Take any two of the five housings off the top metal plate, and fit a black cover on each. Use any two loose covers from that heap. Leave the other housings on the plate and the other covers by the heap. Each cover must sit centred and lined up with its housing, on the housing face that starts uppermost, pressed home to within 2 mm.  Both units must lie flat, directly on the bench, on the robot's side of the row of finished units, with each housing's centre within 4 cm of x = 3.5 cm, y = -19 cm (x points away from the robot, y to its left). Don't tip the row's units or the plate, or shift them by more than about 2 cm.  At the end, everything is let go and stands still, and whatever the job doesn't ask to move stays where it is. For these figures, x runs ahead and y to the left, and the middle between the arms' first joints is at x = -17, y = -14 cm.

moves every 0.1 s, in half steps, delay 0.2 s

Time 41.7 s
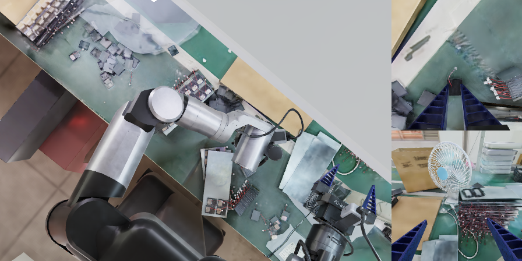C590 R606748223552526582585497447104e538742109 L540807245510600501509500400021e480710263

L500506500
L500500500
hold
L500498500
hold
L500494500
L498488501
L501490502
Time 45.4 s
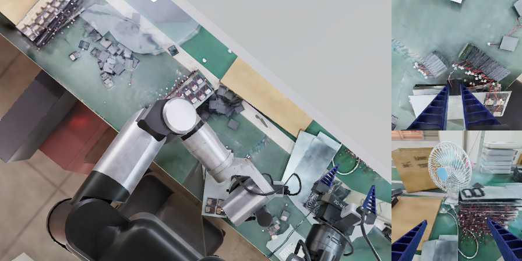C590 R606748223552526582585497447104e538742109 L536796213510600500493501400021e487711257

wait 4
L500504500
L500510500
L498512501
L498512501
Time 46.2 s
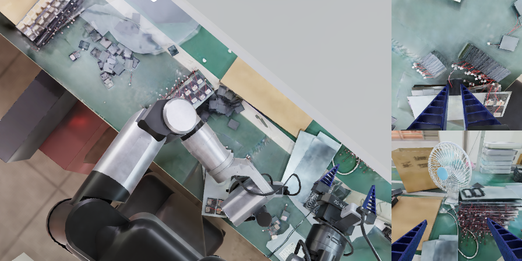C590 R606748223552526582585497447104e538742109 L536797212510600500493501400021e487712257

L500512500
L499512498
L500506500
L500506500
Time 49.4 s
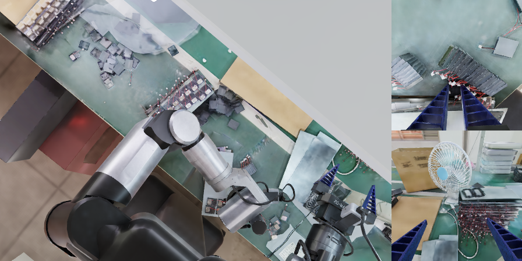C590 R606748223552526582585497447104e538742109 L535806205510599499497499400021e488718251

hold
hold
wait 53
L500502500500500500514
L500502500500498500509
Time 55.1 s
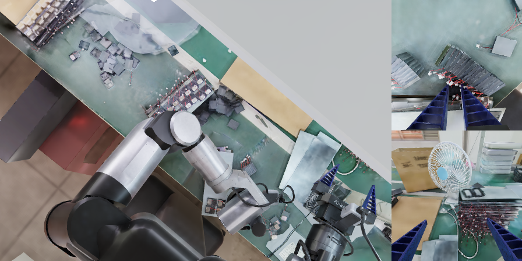C590 R606748223552526582585497447104e538742109 L534806204510600499497500400021e488718250

L499496498
L500490500
L500480500
L503472503500494500500
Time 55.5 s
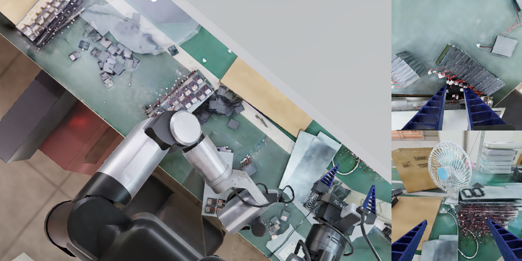C590 R606748223552526582585497447104e538742109 L534806204510600499497499400030e488718251

L502464499496480501500
L500458500494468502500
L492458496491456505500
L487460490488450504500
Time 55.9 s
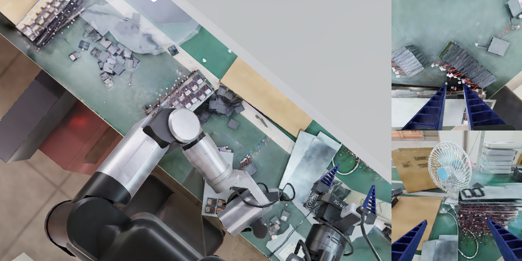C590 R606748223552526582585497447104e538742109 L534799204508600498511497401030e487717252

L479468486488450504500
L472472484488448507500
L467482481488448507500
L467488481488450504500
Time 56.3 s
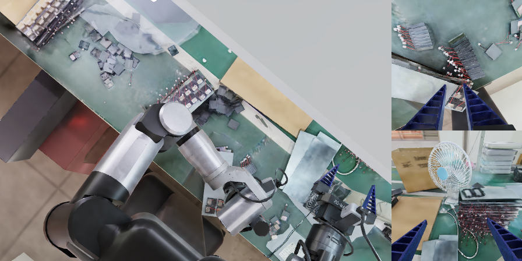C590 R606748223552526582585497447104e538742109 L529792201505600493548491413030e483719254

L462494479488450504500
L462498479489448506500
L462502479488448507500
L462502479487450506500
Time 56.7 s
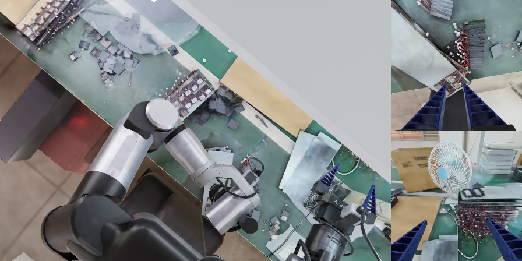C590 R606748223552526582585497447104e538742109 L522791197505599487578488439030e474724255

L462508482488448504500
L464514480488448504500e445522498
L473522483489458506500e452518495
L481528489491468505500
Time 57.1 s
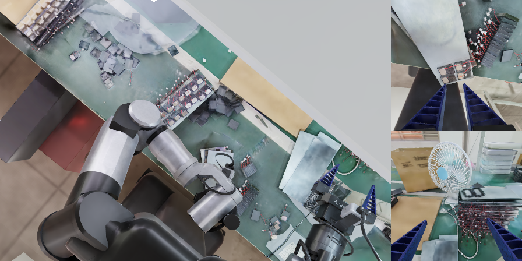C590 R606748223552526582585497447104e538742109 L514793193508598481596487475030e464730254

L491524495494480502500
L494516499498490501500
L500508500
hold
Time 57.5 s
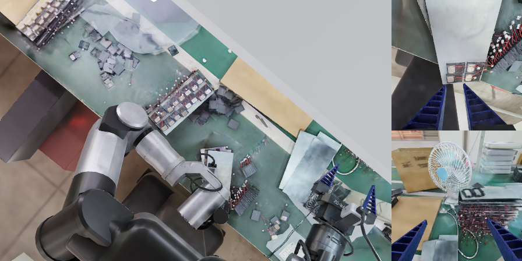C590 R606748223552526582585497447104e538742109 L512797192509597478599489490030e458732253

hold
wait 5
L500504500
L503508500500502500500
L500508500
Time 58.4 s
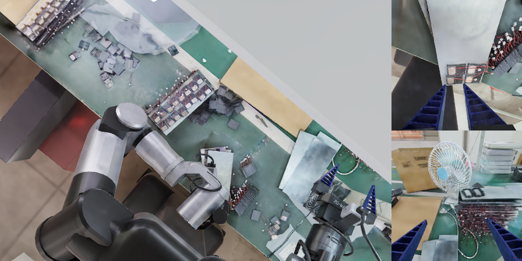C590 R606748223552526582585497447104e538742109 L512798192509597478599489491030e457733252

L502508499
L502510499
L502508499
L500506497
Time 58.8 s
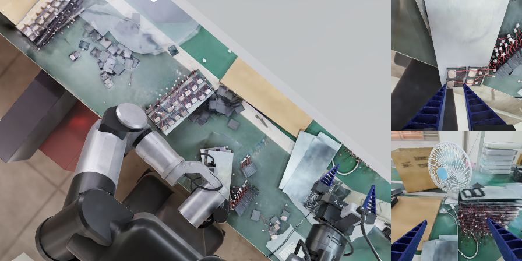C590 R606748223552526582585497447104e538742109 L512800192509597478599489491030e457733252

L500506497
L500504497
L502504499
L502502499500502500487
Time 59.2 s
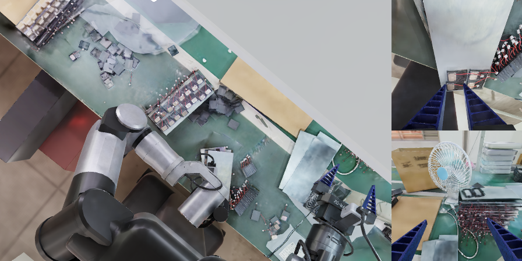C590 R606748223552526582585497447104e538742109 L512801192509597478599489491030e457733252

L500500497500502500487
L502500499500500500490
L502500499500500500491
L500500500500500500490
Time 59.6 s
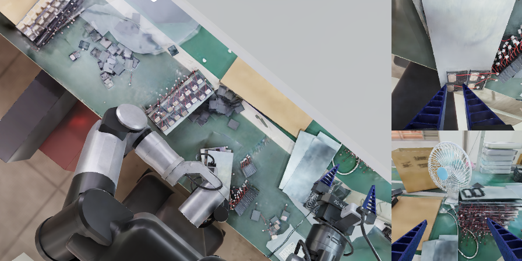C590 R606748223552526582585497447104e538742109 L512801192509597478599489490028e457733252

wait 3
L500488500
L501476502
L513454520498500501490
L523440541
L545456582501498502490
L556478609500496503490
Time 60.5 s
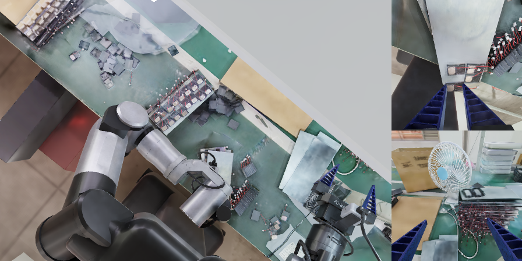C590 R606748223552526582585497447104e538742109 L514793195507597477599491490028e459730255

L565494625501492504490
L563498624501494504490
L563498624501494504490
L563498624501494504490e536476507
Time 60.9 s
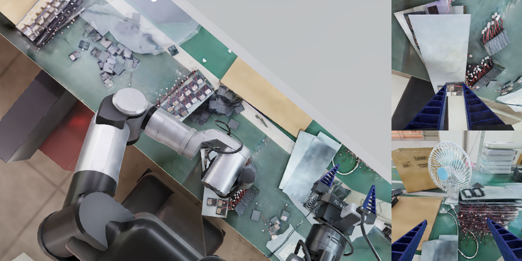C590 R606748223552526582585497447104e538742109 L525791217504597476599494491028e463723261

L561514618500494503490e547484495
L555530610498494504490
L536554576499494506490
L521572539499494506490
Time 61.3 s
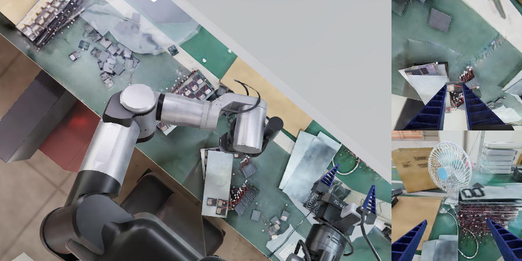C590 R606748223552526582585497447104e538742109 L537794241501597476600497492028e471719261

L504560512499496506490
L499538508499496506490
L501520504
L501512502
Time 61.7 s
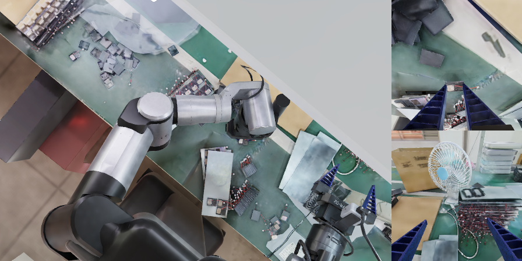C590 R606748223552526582585497447104e538742109 L539805246499597475600500495028e478719257

L503504500
hold
hold
hold
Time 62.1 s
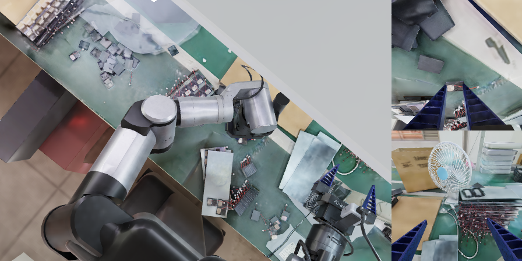C590 R606748223552526582585497447104e538742109 L539807246498597475600501495028e480720256

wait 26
L500500500500500500514
L500500500500500500513
L500488500502502499509
L500476500502506499500
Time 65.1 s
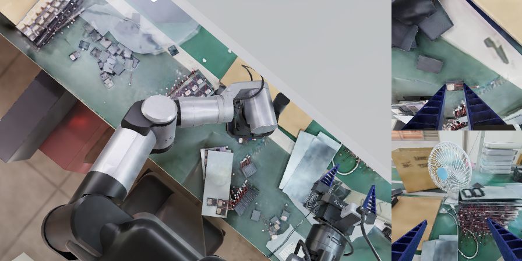C590 R606748223552526582585497447104e538742109 L539807246498597475600500495039e480719256

L494466505502522496500
L493462508501536492500
L490464516504548489493
L486466521506556488493
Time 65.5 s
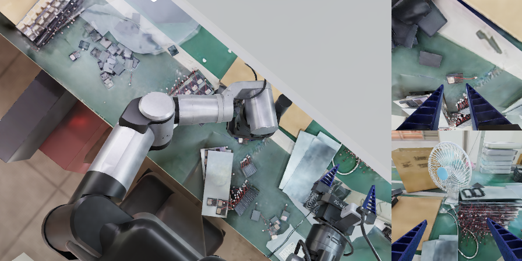C590 R606748223552526582585497447104e538742109 L539801246499597476598497480039e478717258

L481474528504558489500
L479480532503556488500
L476488534504556486500
L476492534506556488500
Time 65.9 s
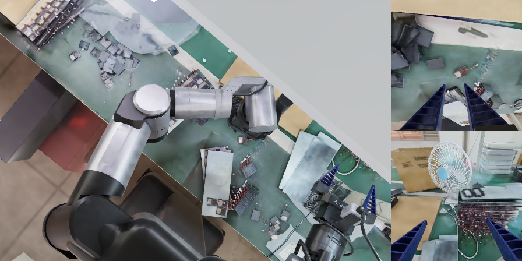C590 R606748223552526582585497447104e538742109 L536795252499598480580489441033e476714262

L475498533506556488500
L476498534504556486500
L475502536503556488500e472502510
L475504533504556489500e472504507
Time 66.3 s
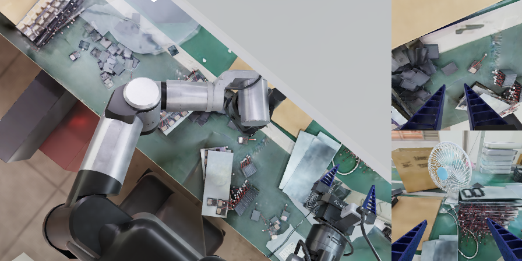C590 R606748223552526582585497447104e538742109 L531794259501599484546485412033e471712266

L474504531504556489500
L476506534503556488500
L475516530502546490500
L476522527504536492500
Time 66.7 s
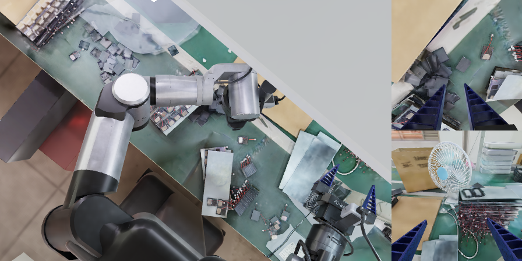C590 R606748223552526582585497447104e538742109 L527795266503599485503485401033e465711268

L484522515502522496500
L492518506500508500500
L497510500
L497506500
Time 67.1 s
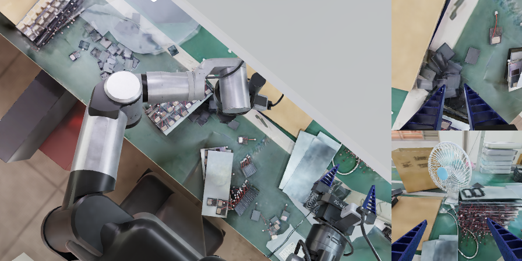C590 R606748223552526582585497447104e538742109 L524798269505599486485487402033e462711269

L497504500
L497502500
hold
hold
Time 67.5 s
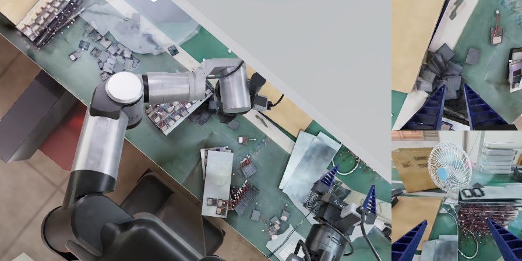C590 R606748223552526582585497447104e538742109 L524799269504599486484487402033e463712268

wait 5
L500506500
L500510500500504500500
L502514499
L502508499
L502508499
L502512499
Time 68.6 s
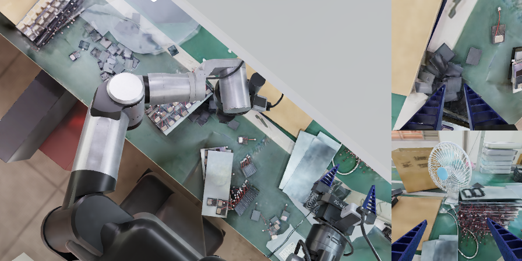C590 R606748223552526582585497447104e538742109 L524801269504599486483487402033e463713268

L500512497
L499510498
L502508499
L502508499
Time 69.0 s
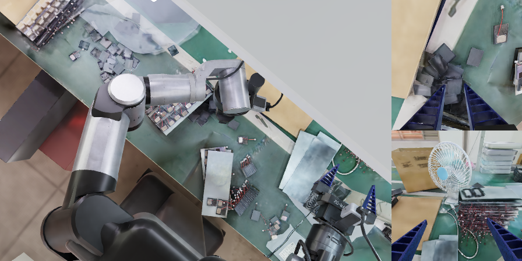C590 R606748223552526582585497447104e538742109 L524803269504599486483487402033e463713267

L502506499
L500504497
hold
L502502499500502500479
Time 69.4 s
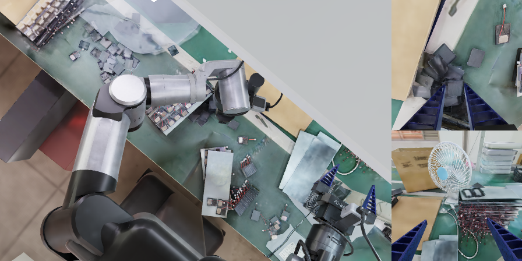C590 R606748223552526582585497447104e538742109 L524804269504599486483487402033e463714267

L502502499500502500479
L502500499500502500488
L503500500500500500491
L503500500500500500491
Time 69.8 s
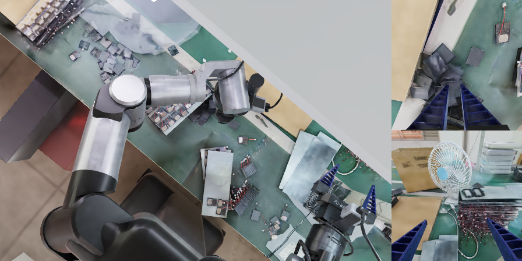C590 R606748223552526582585497447104e538742109 L524804269504599486482487402021e463714267

L503500500500500500491
hold
hold
L504488499
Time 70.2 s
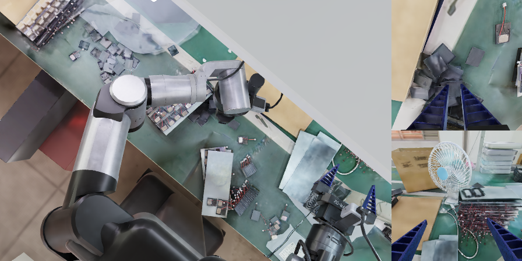C590 R606748223552526582585497447104e538742109 L524804269503599486483486402021e464713267

L506476501
L517448492504496499490
L526430482507492497490
L545448441509494492490
L551478410511492494490
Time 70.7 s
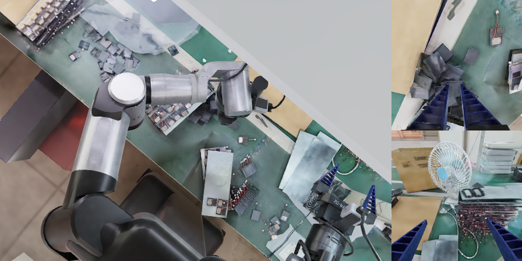C590 R606748223552526582585497447104e538742109 L527795267504599488486489402021e465712267

L547512393507494497490
L542532405509494495490
L522540441509494498490e524542463
L508540468506496498490e509536470
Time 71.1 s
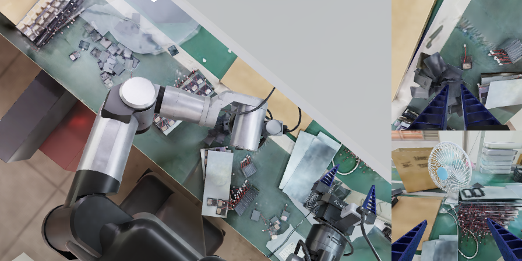C590 R606748223552526582585497447104e538742109 L537796249509600497494498400021e470715264

L499530493503494500490
L499520496
L500510500
L497504500
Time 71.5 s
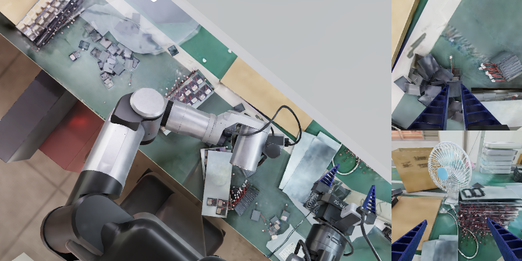C590 R606748223552526582585497447104e538742109 L538802245510599500496500400021e472720260

hold
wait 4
L504504502500496500490
L507506502500492500490
L507506502500492500490
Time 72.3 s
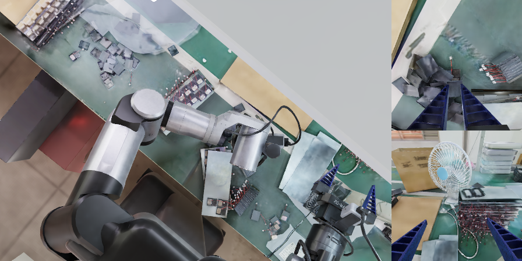C590 R606748223552526582585497447104e538742109 L538803245510600500497500400021e472720259

L508506501500492500490
L500500500500500500490
L500500500500500500490
hold
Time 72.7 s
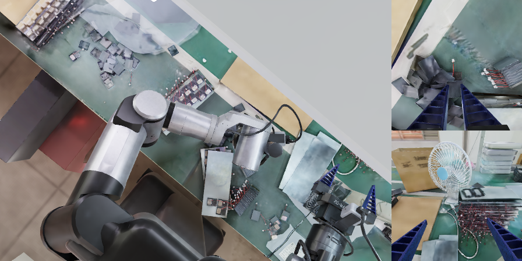C590 R606748223552526582585497447104e538742109 L539803245510600500500500400021e473720259

hold
L502494499
L502488499
L502490499
L503494503
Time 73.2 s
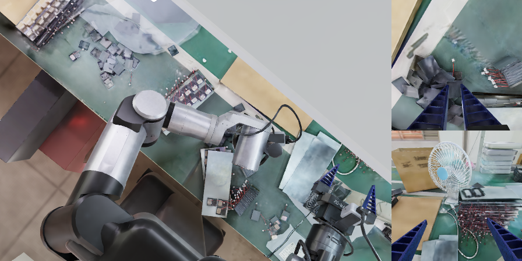C590 R606748223552526582585497447104e538742109 L539803244509600500501500400021e473720259

L503498503
L503498503
L501498502
L501496502
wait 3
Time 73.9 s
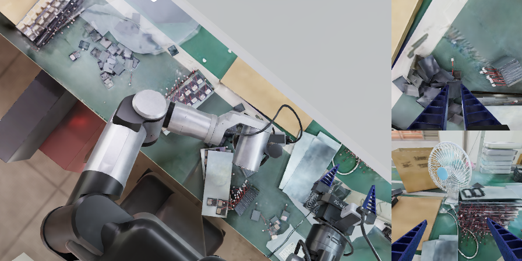C590 R606748223552526582585497447104e538742109 L539802245509600500501500400021e473720259

hold
L503504500
L506508501500496500490
L507508499
L507508499500496500490
L509510498
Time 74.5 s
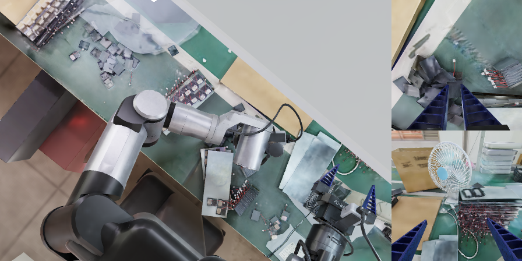C590 R606748223552526582585497447104e538742109 L539803245509600500503500400021e474720259

L506506498500498497490
L500500500500500500490
L500500500500500500490
hold
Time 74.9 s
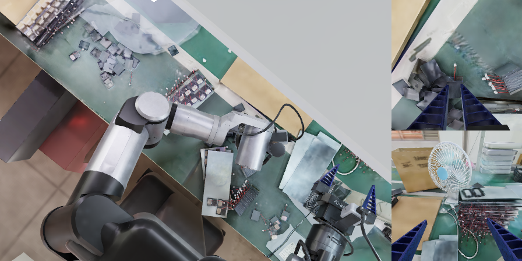C590 R606748223552526582585497447104e538742109 L540803245510600501505500400021e474721258

hold
L502496499
L502490499
L502492499
hold
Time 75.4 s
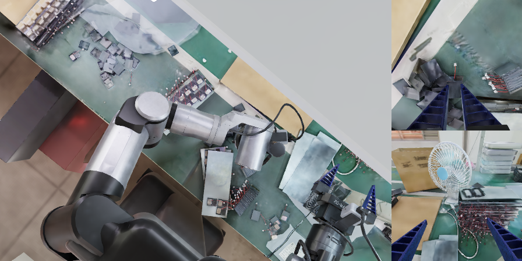C590 R606748223552526582585497447104e538742109 L541803245510600501505500400021e474720258

hold
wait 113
L503490497
L509480495
L532482482500502500490
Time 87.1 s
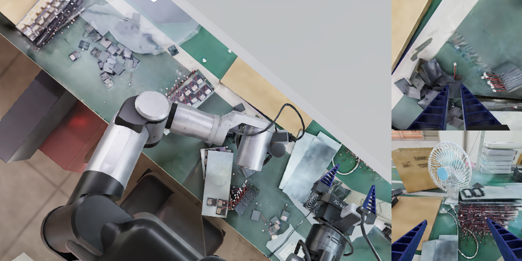C590 R606748223552526582585497447104e538742109 L541802245510600501505501400021e476720258

L549490471500504500490
L555500469500508500490
L553506473500508500490
L550518473500506500490
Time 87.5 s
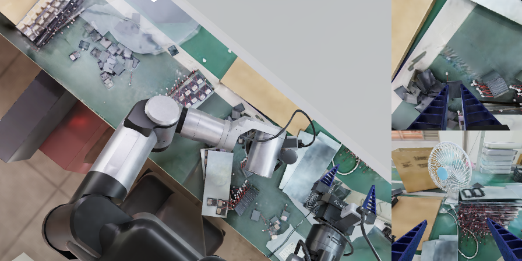C590 R606748223552526582585497447104e538742109 L549799240510600500501500400021e483719254

L547526475500506500490
L527530486
L513528497500504500490
L503522503
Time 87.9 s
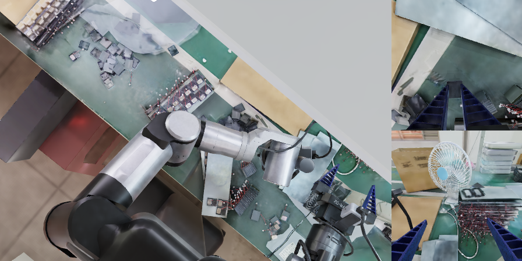C590 R606748223552526582585497447104e538742109 L559804234510599499497500400021e491718247

L498516501
L497510500
L497506500e504494502
Le504492505
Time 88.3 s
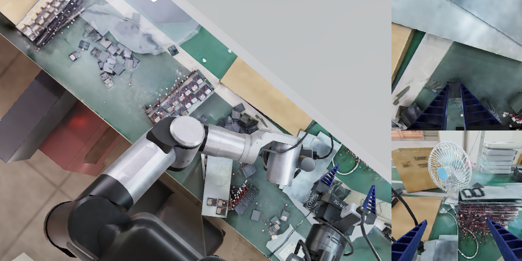C590 R606748223552526582585497447104e538742109 L559807235510599499496500400021e493718244

L501500507
L501500504
hold
hold
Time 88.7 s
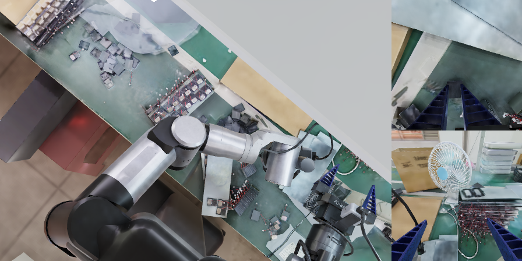C590 R606748223552526582585497447104e538742109 L559807234510599499495500400021e493718245

L500500500500500500514
L500500500500500500513
L500488500501500502509
L500476500
